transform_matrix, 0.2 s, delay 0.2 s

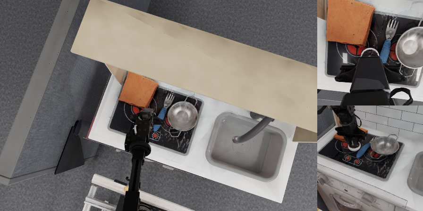R 305 85 47, 24 3 -97, 18 -98 1, 15. Camera 250 34 918, 12 4 -99, 35 -94 0
matrix: 0.955 0.175 0.240 0.305 0.172 -0.985 0.035 0.085 0.242 0.008 -0.970 0.047; gripper: 0.015

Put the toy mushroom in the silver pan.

matrix: 0.949 0.168 0.266 0.307 0.163 -0.986 0.041 0.085 0.269 0.004 -0.963 0.086; gripper: 0.000
